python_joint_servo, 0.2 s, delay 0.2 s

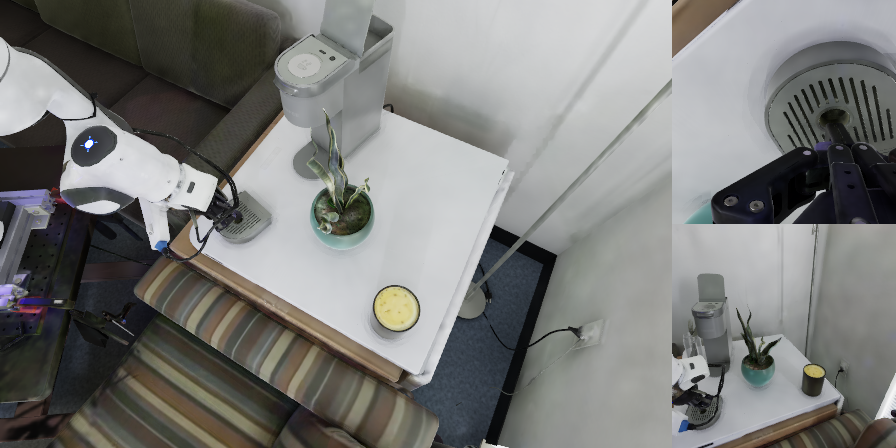R joints -10 40 12 -143 -3 204 -20, 514 54 46, 37 12 -92, -32 95 0, 0. Camera 712 -356 778, 4 45 -89, 100 -8 0
arm.servo_j([-0.170, 0.695, 0.208, -2.496, -0.045, 3.560, -0.342])
arm.gripper.move(0.000)

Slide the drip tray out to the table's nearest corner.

arm.servo_j([-0.271, 0.399, 0.296, -2.649, -0.065, 3.353, -0.299])
arm.gripper.move(0.053)
